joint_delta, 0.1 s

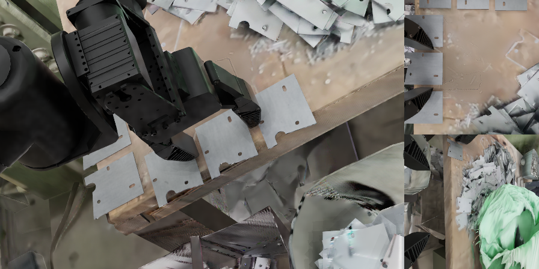R joints 22 -15 -15 -159 -40 78 -15, 374 -235 117, 81 11 -58, 13 -99 0, 94. L joints -72 22 -85 -78 149 22 79, 491 32 9, 12 2 -99, 17 -99 0, 64. Camera 72 -243 702, 49 34 -80, -12 -88 -45

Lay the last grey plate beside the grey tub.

L500500500500500500500504
